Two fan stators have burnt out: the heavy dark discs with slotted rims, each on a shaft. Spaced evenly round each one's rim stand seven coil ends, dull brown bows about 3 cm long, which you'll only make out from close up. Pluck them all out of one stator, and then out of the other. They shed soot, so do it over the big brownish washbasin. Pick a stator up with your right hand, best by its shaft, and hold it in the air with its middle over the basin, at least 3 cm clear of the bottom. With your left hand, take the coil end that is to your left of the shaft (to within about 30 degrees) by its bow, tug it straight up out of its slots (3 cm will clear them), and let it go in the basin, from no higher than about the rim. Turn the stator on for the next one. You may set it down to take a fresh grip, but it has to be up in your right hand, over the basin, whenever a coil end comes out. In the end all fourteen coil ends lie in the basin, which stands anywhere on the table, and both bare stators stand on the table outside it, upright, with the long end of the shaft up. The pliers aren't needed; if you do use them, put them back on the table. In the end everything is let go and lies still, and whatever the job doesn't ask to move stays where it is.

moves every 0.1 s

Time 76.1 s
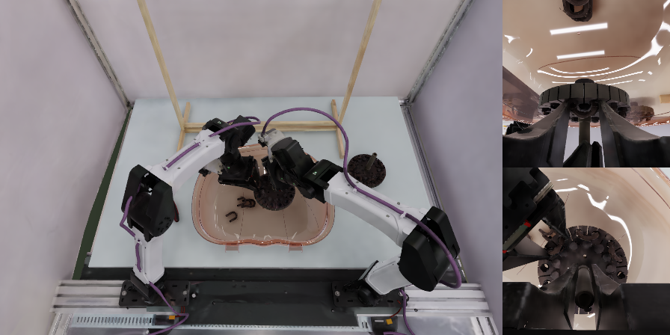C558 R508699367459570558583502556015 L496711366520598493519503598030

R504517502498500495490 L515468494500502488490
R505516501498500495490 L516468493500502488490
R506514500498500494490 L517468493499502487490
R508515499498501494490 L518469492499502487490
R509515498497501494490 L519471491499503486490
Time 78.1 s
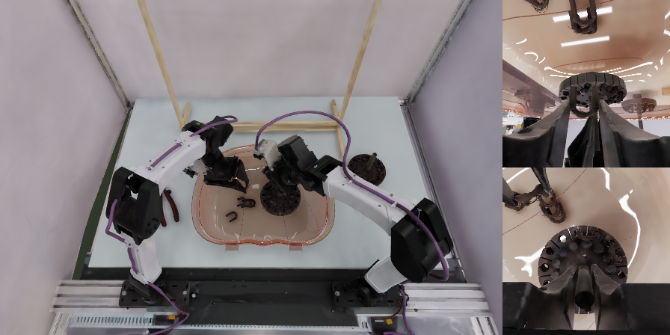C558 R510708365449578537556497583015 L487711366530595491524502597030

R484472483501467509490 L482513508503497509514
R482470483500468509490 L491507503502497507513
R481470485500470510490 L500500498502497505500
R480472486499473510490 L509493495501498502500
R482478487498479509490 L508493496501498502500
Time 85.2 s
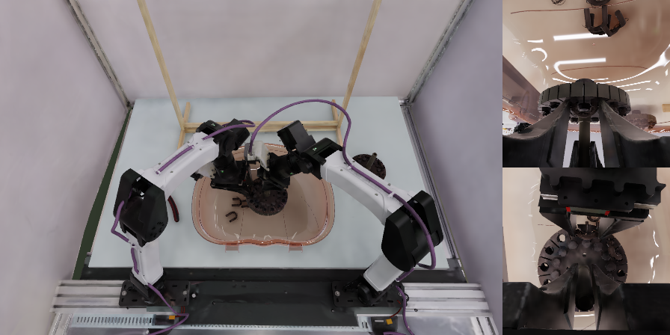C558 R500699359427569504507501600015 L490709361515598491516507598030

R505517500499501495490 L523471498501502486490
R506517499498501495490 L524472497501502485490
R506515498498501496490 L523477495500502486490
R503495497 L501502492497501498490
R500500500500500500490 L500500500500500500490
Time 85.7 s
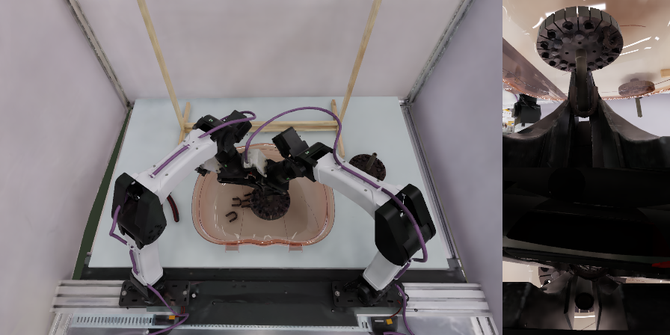C558 R502708359434575503508502600015 L498699362530595494519500598030

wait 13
R503498498500493500490 L485505501499500503490
R505496496500487500490 L471510503498500505490
R505496495500485500490 L467511503498500506490
R507494492499480500490 L459521502498500507490
R511493487497478499490 L450530503498499509490
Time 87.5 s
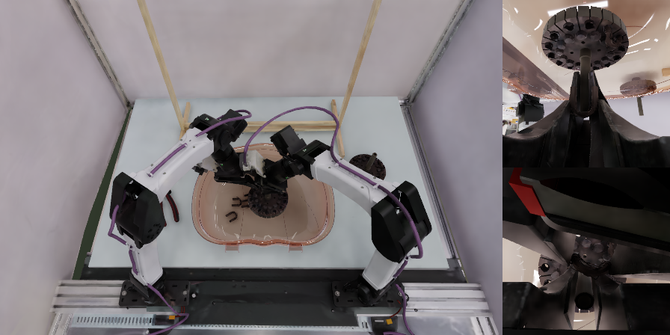C558 R500709360433574498495498600015 L495700362532594493521500598030

R515492485495481498490 L452532502498498510490
R516487484495480499490 L451539503499498511490
R513479484496478502490 L453548502499500512490
R506472487497480506490 L456551499497500513490
R504469486497477508490 L463543500497500513490
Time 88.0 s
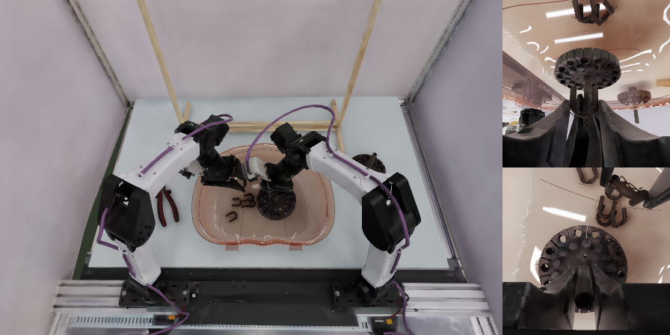C558 R505711359441580485474500597015 L486706364533594494519499598030

R506469483495475508490 L471532499498500513490
R509472478493472506490 L475528497498500513490
R513473474491471505490 L474528494496499513490
R516473471490471504490 L474529493496499513514
R518472468489471504490 L473529493495499514514
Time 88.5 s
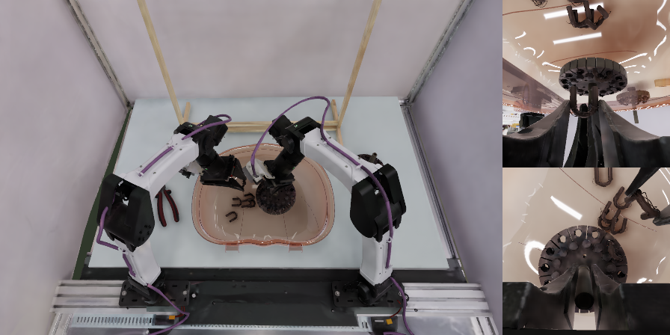C558 R506709360448580470445496584015 L485708365533594495521498598036

R516472468488479504490 L486522493496501511514
R513473468488487504490 L502512495497502506500
R512474470487494504490 L506509496498502504500
R511475471486498503490 L513506496497503502500
R510475473486500503490 L518504497497504501500
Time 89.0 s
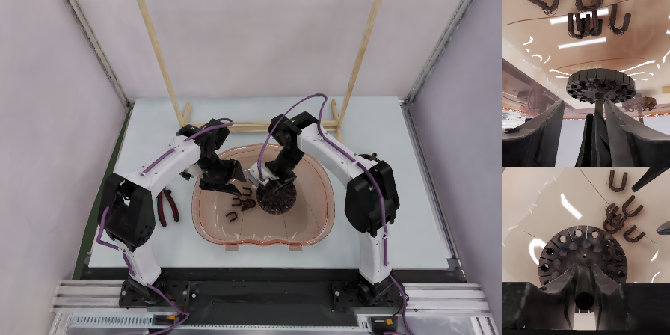C558 R508708358452580463433495574015 L485709363530595493523499597043

R509475474487500503490 L521503498497504500500
R508476475487501502490 L515505498497502501500
R507480474487501501490 L512506497497501501500
R507484473488501500490 L510506498497501501500
R507489474488501499490 L511505499497501501500
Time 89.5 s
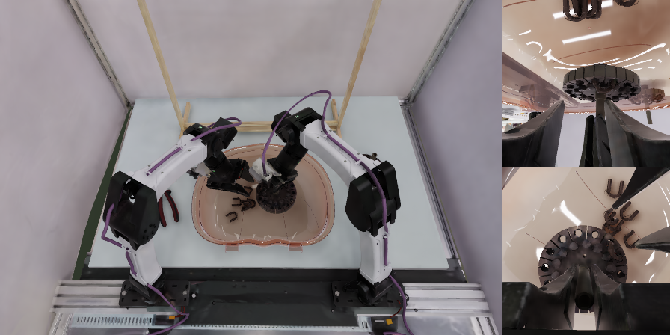C558 R508704358449576460434495575015 L491708362533594492528499596043

R508491477490500498490 L512505500497501501500
R508493481492500497490 L511505500497500501500
R508494485494500497490 L510506499497500501500
R506495489496500498490 L510506499497500501500
R504496493 L508507500497500502500
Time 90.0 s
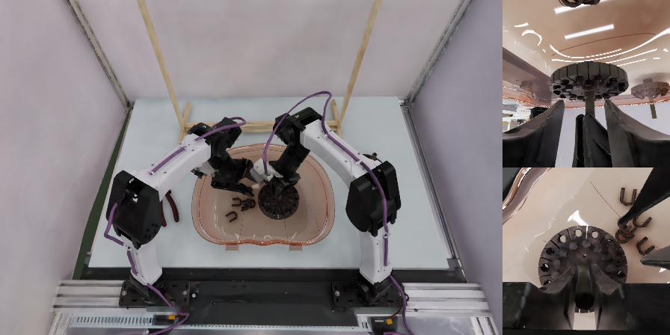C558 R509703353450574455434501575015 L494707361536593490530498595043

R502497496 L506508501497499503500
R501499498 L503508502497499503500
L502509501497498503500
R500503500 L501509501497498504500
R500503501 L501509501498498504500
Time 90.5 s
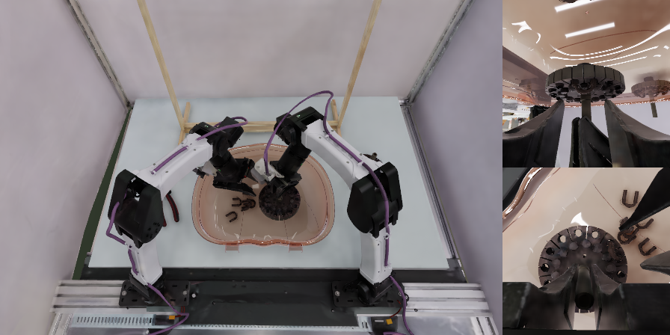C558 R510701352450574454434502575015 L496707362536593490530499595043

R500503501 L501508501498499504500
R500502501 L499506500499499503500
R500502501 L498502501
R500502501 L497501501
R500502501 L498500501
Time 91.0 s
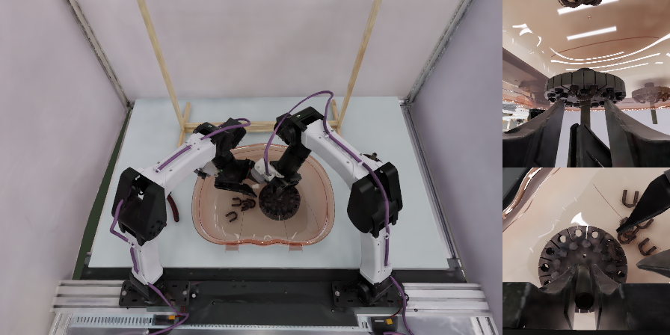C558 R510701352450574454434502575015 L496709362534593488529501596043

R500502501
R500502500
R500502501
R500502501
R500502500 L505503498
R500502500 L509505496500499499500
R500502500 L512507495
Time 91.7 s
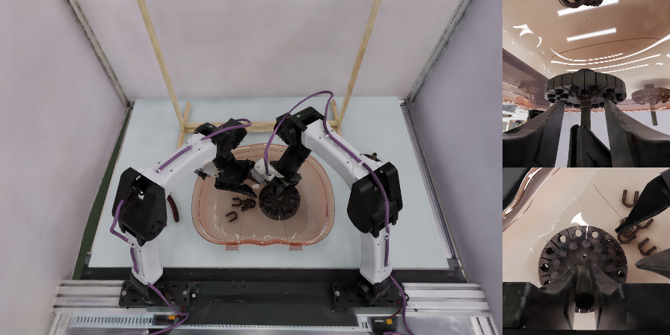C558 R510701352450574454434502575015 L497709361533594488529502596043

R500502500 L513509495
R500502500 L510511496
R500502501 L506513497
L503515498
L502517498
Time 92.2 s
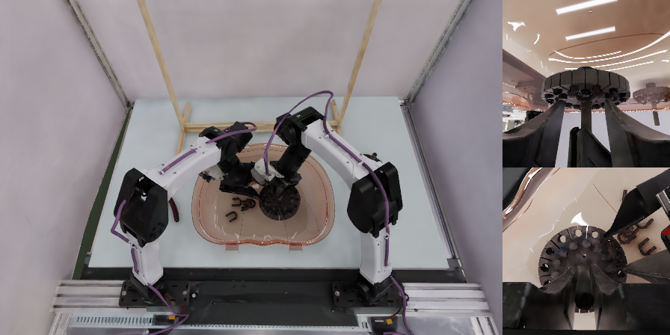C558 R510701352450574454434502575015 L500711360534593489529501596043

L502517498
R500502500 L502515498
L501512499
L500511499
L500510498
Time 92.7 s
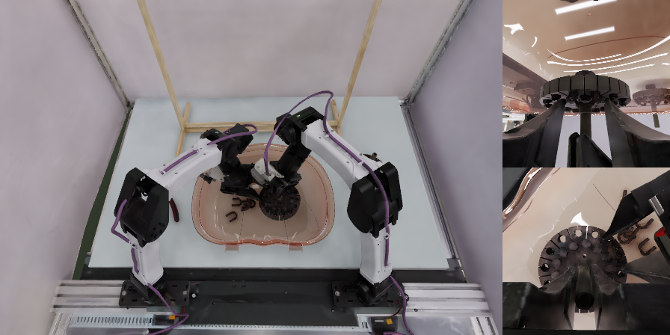C558 R510701352450574454434502575015 L500712360534593489528501596043

L500510498
L500510498
L500509498
L500505499
hold
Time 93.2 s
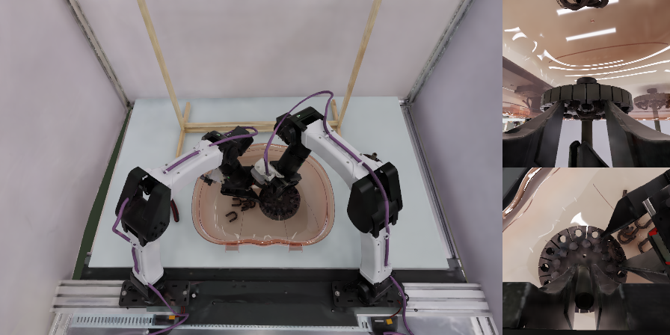C558 R510701352450574455434501575015 L500715360533594488528502596043

hold
hold
hold
L500500499500499500460
L500500499500499500460
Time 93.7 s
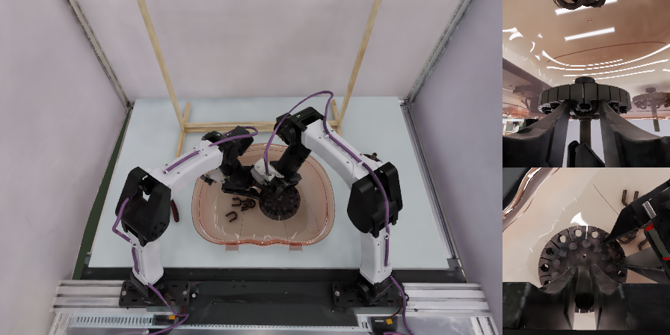C558 R510702352450574454434502575015 L500715360534593489528501596030

L499499499500500500470
L500498499500500500471
L499498499500500500471
R498503499 L499490499
R497506498 L499482500
R497506498 L499481500
R498507499 L500476500
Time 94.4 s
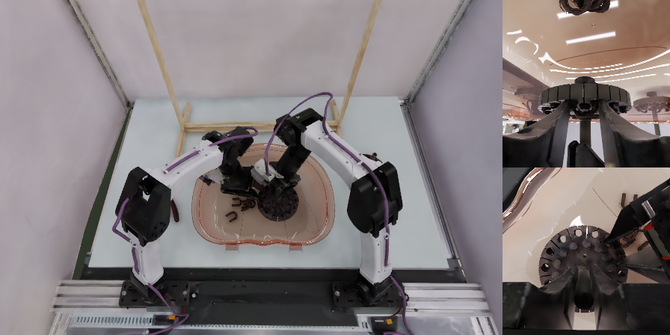C558 R509702352448572454434501575015 L499715359531594488528503596030

R499508499 L503471501501500497490
R500510498502500497490 L506469502501500495490
R502511498502500496490 L508467502501500494490
R504510499503500495490 L511465503502501492490
R506509500503500493490 L514461505502501490490
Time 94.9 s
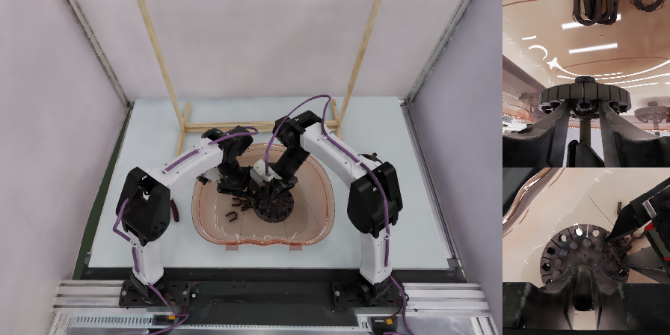C558 R507702351445569453434499575015 L496714359524596487527506596030

R508509500503500492490 L516459505503501488490
R508510500503500492490 L517458505503501487490
R509510500502500492490 L518459505503501487490
R509511501502500492490 L519460506503501486490
R510511501502500492490 L520461506504501486490
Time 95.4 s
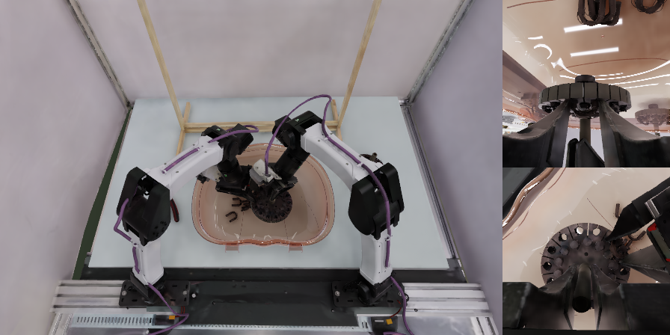C558 R506702351444569454434498576015 L495713358521597486526508596030

R510511502502500492490 L521462507504501485490
R510510502502500492490 L521462507504501485490
R510509502502500492490 L521461507504501484490
R509509502501500493490 L521462506504501485490
R508509501500500494490 L519466503503501486490
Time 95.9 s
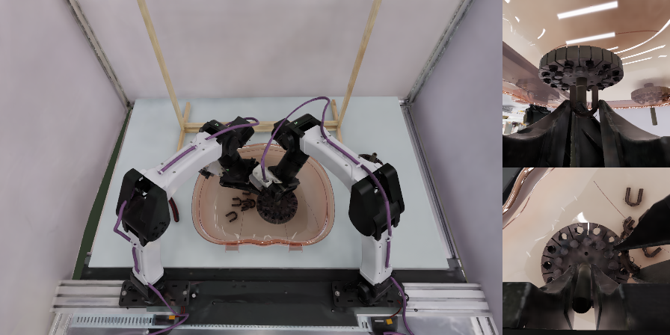C558 R510707351454577456434504575015 L501703361534594491528500596030

R498496501 L503491497500501496490
R488485500499500509490 L493515494496500504490
R486481499499500511490 L491525497495500507490
R486482499499500511490 L491524498496500508490
R486482499499500511490 L493520499497500507490
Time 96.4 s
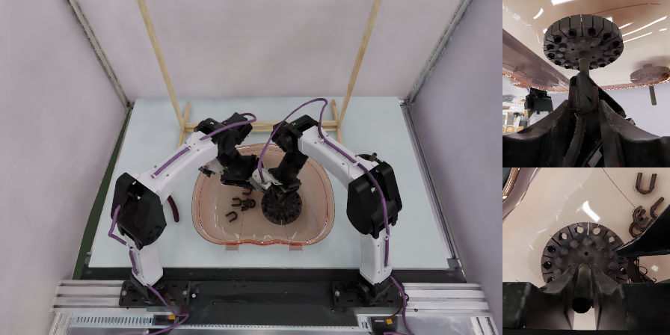C558 R512709352457579456435506575015 L502700360538592490528499596030

R487484498499500510490 L494516501499500506490
R489486496498500509490 L495510501500500504490
R492490496498500506490 L497504501
R495492496498500504490
R497494497
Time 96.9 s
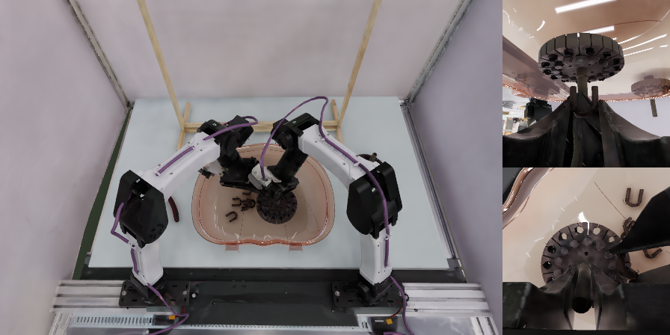C558 R509706351452575455434503575015 L500704360534594489528501596030

R498496499
R499498500
hold
hold
L486502504501500503490
L472505509502500506490
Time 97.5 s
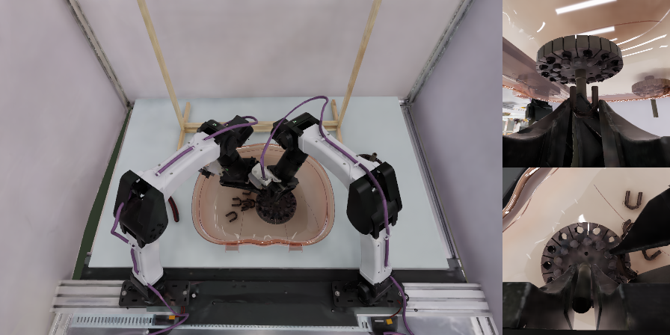C558 R508705351451574454434503575015 L499704360533594490529501596030

L462508512502500508490
L458516513502499508490
L460522510502500507490
L464526507503501506490
R508487500501506500490 L477514507505502503490
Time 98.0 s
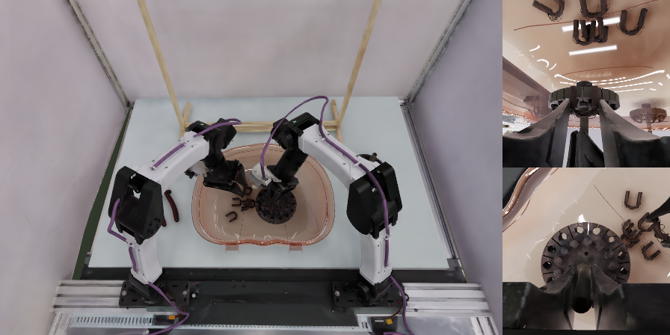C558 R508705351451574454434503575015 L484713363523597487527507596030

R515474499502512499490 L489502509506502500490
R518468499502514498490 L498492508507501499490
R524461498502518497490 L501491506506501498490
R527462497500520495490 L501491506505500498490
R525471499499519494490 L501491505505500498490
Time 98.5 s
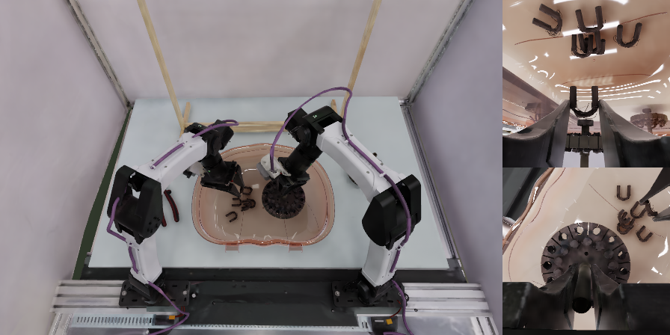C558 R514692350444575465446499584015 L483715364522597489528504596030

R528474502499520493490 L500491504504500498514
R532475505501521493490 L500492503503499499514
R531480507502519493490 L499494501502499499513
R540479508505522494490 L500488505499497495500
R547479509508524495490 L500481510498495491500
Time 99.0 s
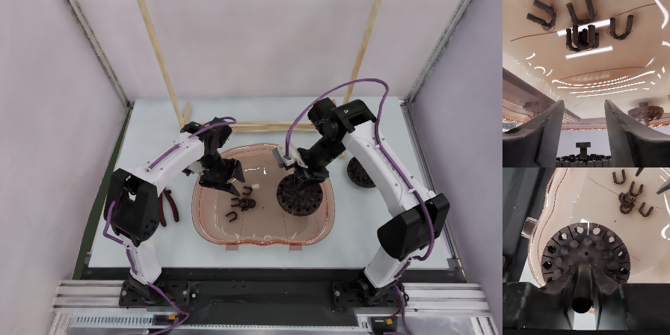C558 R524679348438575477466501594015 L483712365524597493528500596043

R553485510509525495490 L501474512497494487500
R555494510508525495490 L504468512497495485500
R548507510504521493490 L507471507496497486500
R545519513500519493490 L508478501496499489500
R545525518499519493490 L507486497496500493500
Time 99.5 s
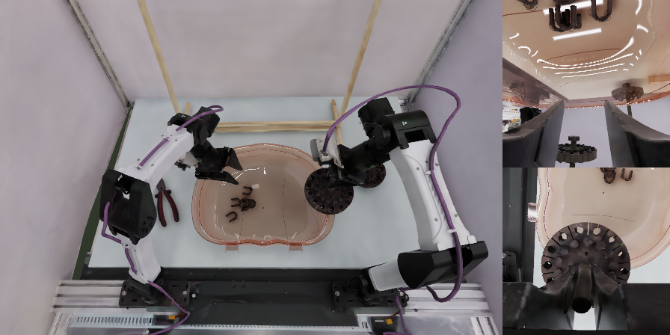C558 R542670346433575501494493600015 L482704370536593494521498598043

R544527519499517493490 L506493495497500495500
R545530517498517493490 L505494496497500497500
R545533515497516493490 L504494497498500497500
R542535514495515493490 L504495497498500497500
R544539514494515494490 L504495498
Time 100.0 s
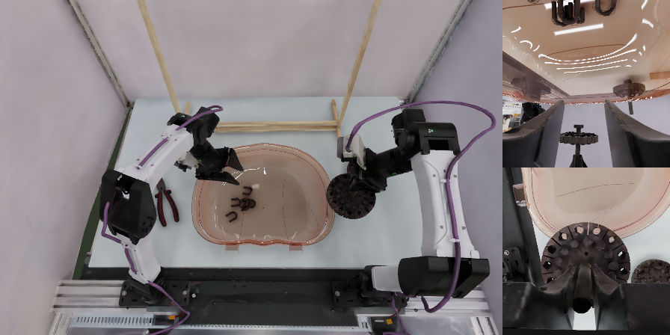C558 R557675346436576513517498598015 L483704369539592493521499598043

R544542514494515494490 L503496499
R542542513495514495490 L502497500
R542545514497515494490
R541547515499515494490
R539547516500514494490
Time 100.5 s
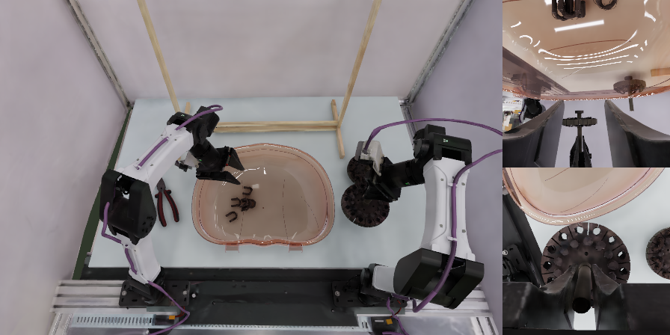C558 R568685345438576521537505593015 L484702369540591492521499598043

R537551515500516494490
R534553515500516493490
R532553515500516493490
R527542514499512494490
R526538515498512494490
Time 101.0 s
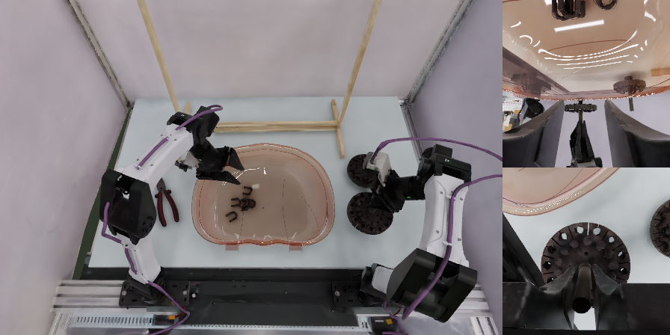C558 R575697346443576531551504586015 L484702369540591492521499598043

R524536515499511494490
R523537513498511494490
R522536510497511494490
R521532510497510494490
R521530510498509494490
